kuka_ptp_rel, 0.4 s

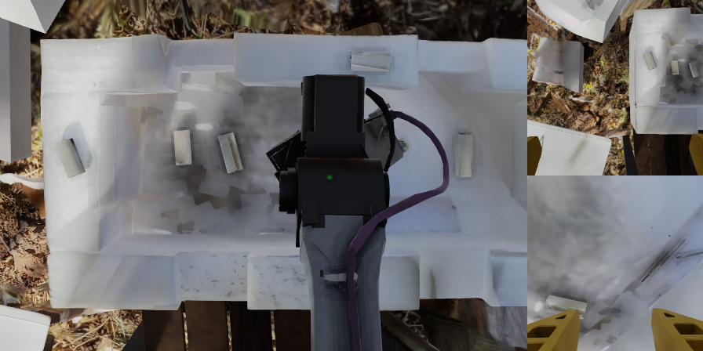R joints -1 118 80 -54 -5 57, 367 -138 88, -3 10 -99, -85 -53 -3, 42. L joints 14 77 98 -83 5 12, 275 201 389, 48 2 -88, 1 -100 -1, 93. Camera 442 -113 869, -10 3 -99, 0 -100 -3

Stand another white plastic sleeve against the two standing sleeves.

R: PTP_REL {A1 5.45, A2 -3.41, A3 -5.73, A4 5.74, A5 4.16, A6 -10.30}
R: GRIP(42.3)
